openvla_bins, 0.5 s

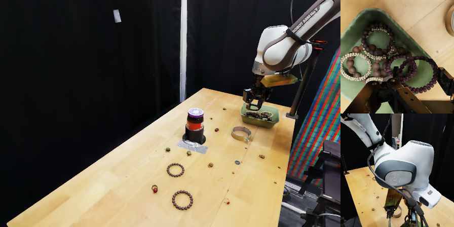R 399 -31 832, 1 85 53, -97 15 -21, 59. Camera 484, -1 -87 -50

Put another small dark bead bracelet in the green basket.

134 137 143 128 128 129 55
